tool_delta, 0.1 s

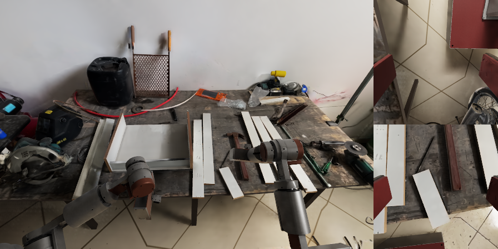R 267 665 529, 7 82 57, 99 0 -12, 84. L -155 761 341, 1 100 0, 0 0 -100, 76. Base. Camera 911, 0 65 76, 100 0 0

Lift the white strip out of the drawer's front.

L500500500500500500499 B510501501
